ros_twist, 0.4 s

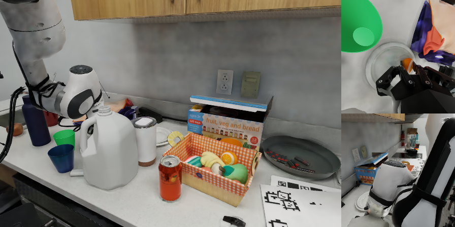R 509 439 33, 25 35 -90, 80 45 40, 35. Camera 178 -348 448, 64 67 -38, 72 -70 -1

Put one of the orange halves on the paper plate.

twist: {linear: {x: 0.003, y: 0.003, z: -0.003}, angular: {x: 0.01, y: 0.00, z: 0.00}}
gripper: {position: 0.006}
